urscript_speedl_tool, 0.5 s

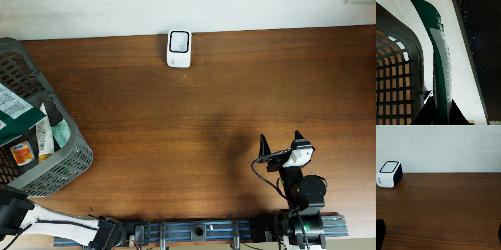R 244 724 231, -13 11 99, 99 2 12, 97. L -578 509 276, 22 24 95, 36 -92 15, 11. Camera 906, -2 94 35, 100 2 0

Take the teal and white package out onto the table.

speedl(in_tool([0.000, 0.000, 0.000, 0.00, 0.00, 0.00]), a=5) # right
rq_move(0) # right
speedl(in_tool([-0.208, 0.032, 0.184, 0.56, -0.09, 0.09]), a=5) # left
rq_move(255) # left
